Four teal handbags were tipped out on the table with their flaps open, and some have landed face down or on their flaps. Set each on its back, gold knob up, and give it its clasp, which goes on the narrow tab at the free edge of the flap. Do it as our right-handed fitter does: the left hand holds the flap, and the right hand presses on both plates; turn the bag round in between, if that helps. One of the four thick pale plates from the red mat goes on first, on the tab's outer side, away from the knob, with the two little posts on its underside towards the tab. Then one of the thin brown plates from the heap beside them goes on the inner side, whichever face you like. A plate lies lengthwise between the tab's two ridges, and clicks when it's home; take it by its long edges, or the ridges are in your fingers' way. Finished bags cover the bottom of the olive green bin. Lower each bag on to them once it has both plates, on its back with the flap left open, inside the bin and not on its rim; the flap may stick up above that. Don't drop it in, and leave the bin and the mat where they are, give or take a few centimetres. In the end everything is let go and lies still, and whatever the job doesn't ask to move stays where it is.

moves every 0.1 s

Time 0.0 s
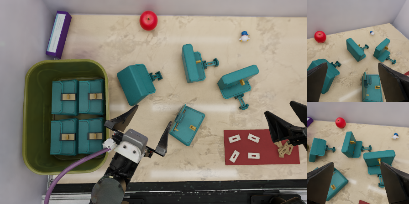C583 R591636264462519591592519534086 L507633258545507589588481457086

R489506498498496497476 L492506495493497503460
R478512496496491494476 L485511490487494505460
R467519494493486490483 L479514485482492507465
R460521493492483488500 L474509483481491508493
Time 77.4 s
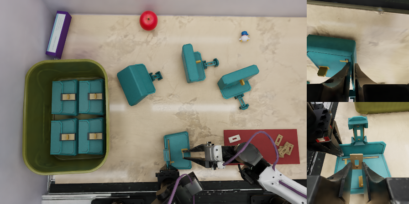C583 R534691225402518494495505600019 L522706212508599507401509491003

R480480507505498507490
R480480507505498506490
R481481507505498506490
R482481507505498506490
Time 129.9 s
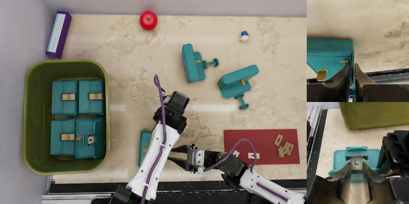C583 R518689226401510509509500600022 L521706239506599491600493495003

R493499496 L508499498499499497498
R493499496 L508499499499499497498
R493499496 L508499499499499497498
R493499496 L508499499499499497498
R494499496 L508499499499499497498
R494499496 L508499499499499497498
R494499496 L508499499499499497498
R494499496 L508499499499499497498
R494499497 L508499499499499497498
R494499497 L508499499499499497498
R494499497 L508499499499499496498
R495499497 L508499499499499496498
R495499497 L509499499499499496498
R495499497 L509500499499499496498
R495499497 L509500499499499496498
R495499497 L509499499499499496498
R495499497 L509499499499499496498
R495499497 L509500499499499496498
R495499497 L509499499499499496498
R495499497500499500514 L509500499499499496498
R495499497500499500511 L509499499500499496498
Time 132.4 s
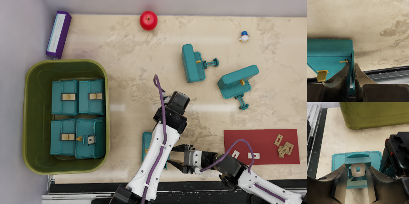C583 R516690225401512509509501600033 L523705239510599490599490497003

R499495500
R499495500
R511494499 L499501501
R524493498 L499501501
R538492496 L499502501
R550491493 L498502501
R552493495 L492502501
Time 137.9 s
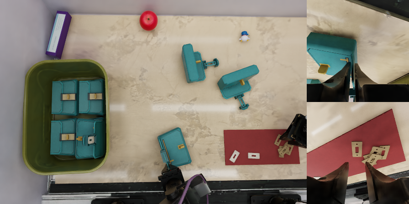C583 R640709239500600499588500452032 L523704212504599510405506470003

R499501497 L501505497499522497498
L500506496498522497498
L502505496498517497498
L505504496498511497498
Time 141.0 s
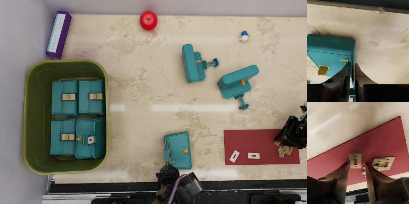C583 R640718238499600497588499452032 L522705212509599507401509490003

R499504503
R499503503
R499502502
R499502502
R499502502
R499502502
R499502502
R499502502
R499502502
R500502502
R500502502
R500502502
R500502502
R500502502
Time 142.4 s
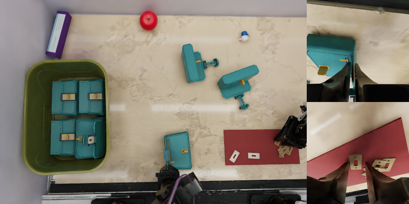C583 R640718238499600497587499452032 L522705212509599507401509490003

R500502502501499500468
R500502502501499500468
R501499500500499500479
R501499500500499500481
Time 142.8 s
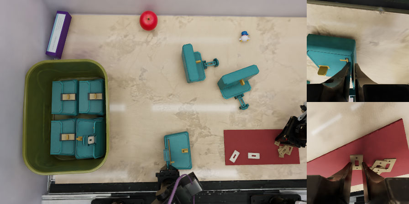C583 R640718238499600498587500451020 L522705212509599507401509490003

R501499500500499500482
R501499500500499500482
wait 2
R500493500
R500486500
R497475500501498500490
R495463500503497500490
R483457500509492502490
R472453502516487504490
R462460501519483506490
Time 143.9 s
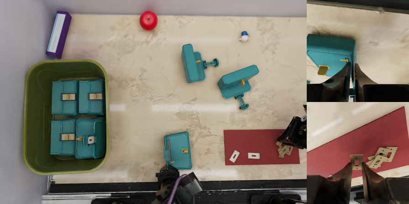C583 R636709239498600507590505457020 L522705212509599507401509490003

R458470495518481508490
R458480494517480509490
R459483498518480509490
R459483501520479509490
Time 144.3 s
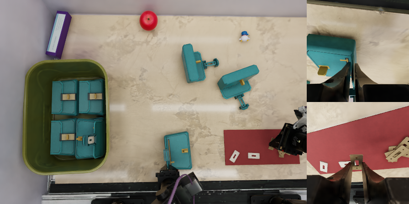C583 R624705235489597520596516476019 L522705212509599507401509490003

R459481504521479509490
R459481505521479510490
R459481506521478510490
R459481505521478511490
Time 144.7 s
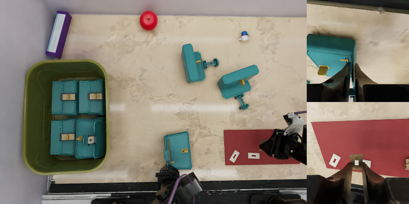C583 R612702234476592532597526499019 L522705212509599507401509490003

R459480505521478511490
R458479505521478511490
R458478506521477511490
R457478505521477512490
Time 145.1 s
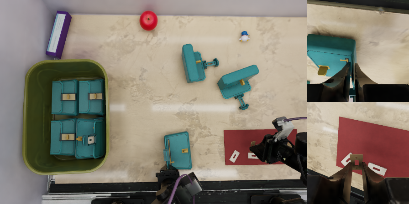C583 R602700233463585538593532520019 L522705212509599507401509490003

R458478505521477512490
R457477505522477513490
R456475505523477513490
R456474505523477514490
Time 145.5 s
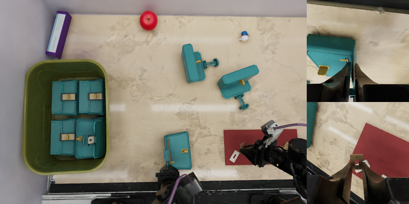C583 R590698232445573540582536545020 L522705212509599507401509490003

R455473505523477514490
R455472505523477515490
R454471504524477515490
R454471503524477515490
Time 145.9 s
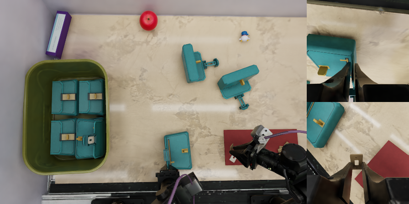C583 R580696231432562539569536563020 L522705212509599507401509490003

R454472503523477515490
R454471503523477516490
R454470503524477516490
R454469501524477517490
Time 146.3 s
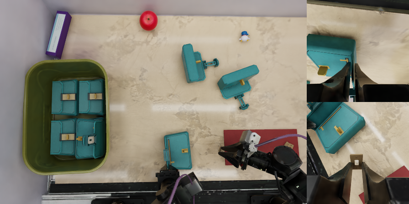C583 R568694230419549532551532580020 L522705212509599507401509490003

R453467500525477517490
R453467500525477518490
R453466499526477518490
R451467499526477518490
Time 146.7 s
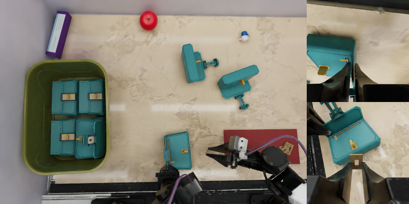C583 R555692228408534519528523593020 L522705212509599507401509490003

R449465498526477519490
R446466499524478518490
R447464503522480518490
R451463505521483517490
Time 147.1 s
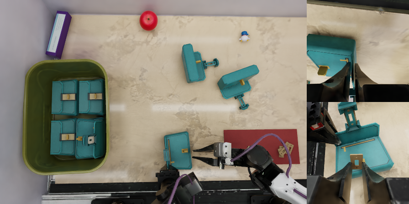C583 R542692226403524504508514599020 L522705212509599507401509490003

R462465504518487515490
R469470503514490512490
R473473502511492510490
R475477503509493508490
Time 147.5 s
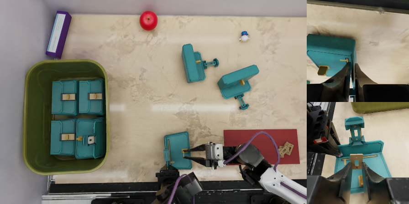C583 R535691225402518498500508600020 L522705212509599507401509490003

R478479503508494507490
R480480503508495507490
R482480503508495507490
R482480503507495507490
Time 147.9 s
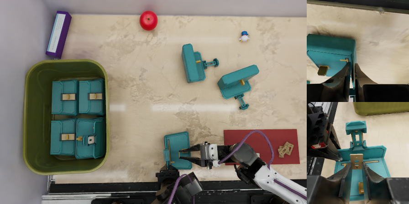C583 R531692225402517495496507600020 L522705212509599507401509490003

R482480503507495506490
R483479503507496506490
R486479503507496506490
R489480503506497506490
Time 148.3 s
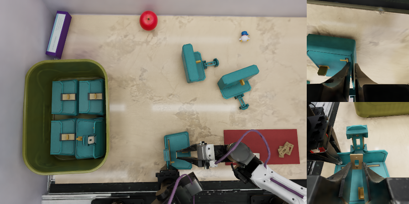C583 R529692225402517493494507600020 L522705212509599507401509490003

R490480504506497506490
R491479504506497506490
R491479504506497506490
R492480504506498505490
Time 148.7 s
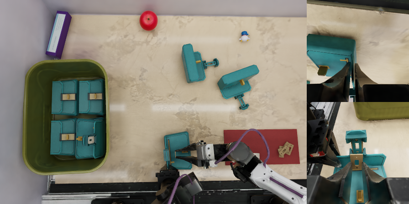C583 R528690225401515493493505600020 L522705212509599507401509490003

R495486501504498504490
R498493500503499502490
R499496499
R500497500
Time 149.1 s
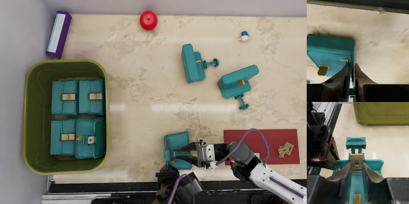C583 R526688226401513491491501600020 L522705212509599507401509490003

R500497500
R500498500
R500498500
R500498500
R501498501
R501498501
hold
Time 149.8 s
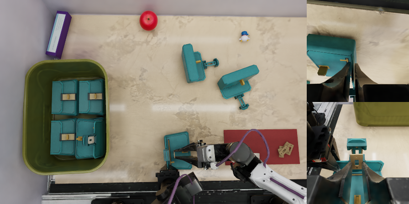C583 R526687226401512491491500600020 L522705212509599507401509490003

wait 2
R501502501
R501502501
R500503500
R500505500
R497505500
R495505500
R492505500
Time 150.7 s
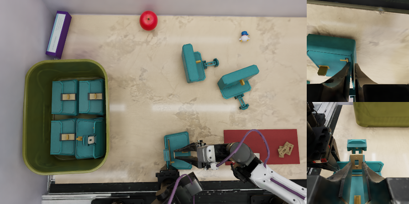C583 R526686225401512491491500600020 L522705212509599507401509490003

R490506500
R489506501
R489509501
R492511501
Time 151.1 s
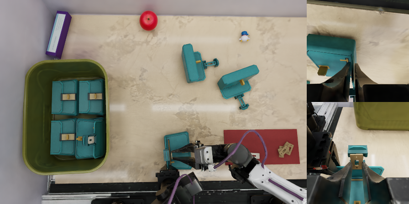C583 R523685225401511491491499600020 L522705212509599507401509490003

R495511502498500498490
R497510502498500498490
R497509502
R498511501497500498490
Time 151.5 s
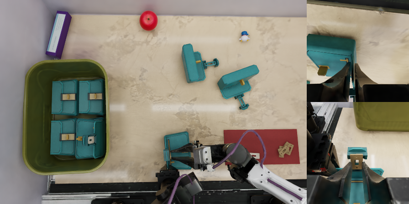C583 R523685225401511491491498600020 L522705212509599507401509490003

R499512501497500498490
R499511501497500498490
R499506500
hold
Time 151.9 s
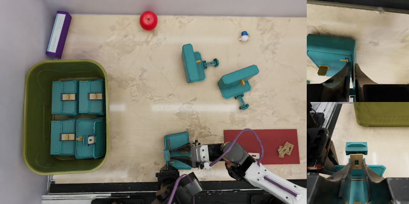C583 R522689225401513491491500600020 L522705212509599507401509490003

R499497500
R500498500
hold
hold
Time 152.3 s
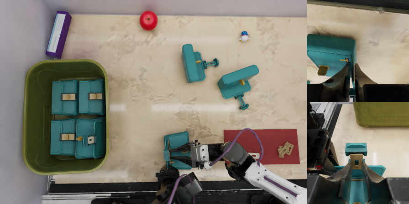C583 R522688225401513491491501600020 L522705212509599507401509490003

hold
R499499499
R499499498
R497499497
R495499497
R493500497
R492500498501500501490
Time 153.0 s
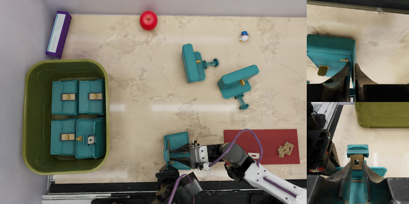C583 R521688224401512490490501600020 L522706211508599507401509490003

R492499499501500502490
R491496499502499504490
R492500497498499501490
R493506494493499498490
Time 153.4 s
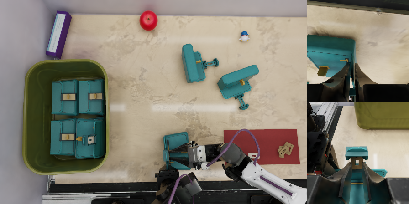C583 R520689225401511490490501600020 L522706211508599507401508490003

R491499495498499501490
R489492497504499504490 L502500501
R490495497506498503490 L503500501
R491498497506498502490 L504500502
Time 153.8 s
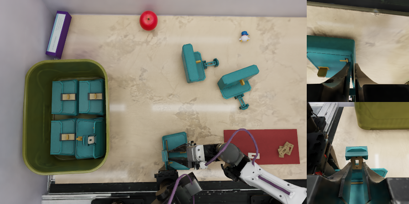C583 R519689224401511490490503599020 L521706211506600507401507489003

R491501497506498501490 L505500502
R492503496505498500490 L506500502
R491500496503498501490 L506499502500502498498
R491498495500499501490 L507500501500502498498
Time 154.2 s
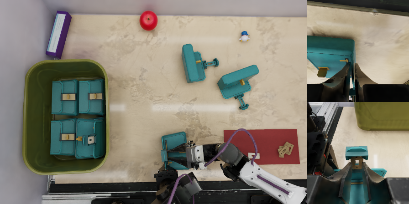C583 R518689224401511490490501599020 L520706211506600507401507488003

R492498495 L507499501500502498498
R492498495 L507499501500502498498
R492498495 L507500501500502498498
R492498495 L507499501500502498498
R492498495 L506499501500502498498
R492498495 L506499501501502498498
R493498495 L506499501501502498498
R493498495 L506499501501502498498
R493498495 L506499501500502498498
R493498495 L506499501500502498498
R493498495 L506499501501502498498
R493498495 L506499501501502498498
R493498495 L506499501500502498498
R493498495501498501514 L506499501500502498498
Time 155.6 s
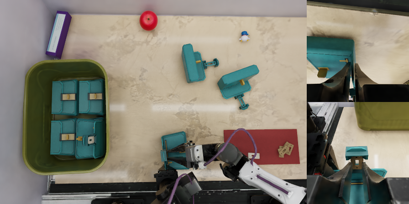C583 R518689224401511490490502599020 L520706211506600507401506488003

R493498495501498501511 L507499501501502497498
R493498495501498501510 L506499501501502498498
R495498496 L504499500
R496498497 L504499500
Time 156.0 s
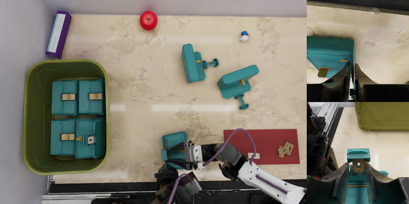C583 R517689224401511489490502599030 L521706211506600507401507489003

R496498497 L504499500
R496498497 L504499500
R496498496 L504499500
R508497498 L504499500
R520496499 L504499500
R535495500 L504499500
R549494502 L504499500
R552493502
